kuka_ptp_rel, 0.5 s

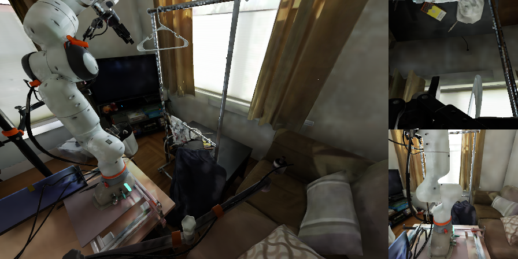R joints 11 -9 34 -71 -21 83 47, 410 315 1007, 51 -9 -86, 15 99 -2, 89. Camera -76 -652 1068, 61 55 -57, 67 -74 0

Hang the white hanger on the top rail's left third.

PTP_REL {A1 0.43, A2 -0.01, A3 1.06, A4 1.63, A5 -0.48, A6 -2.04, A7 0.67}
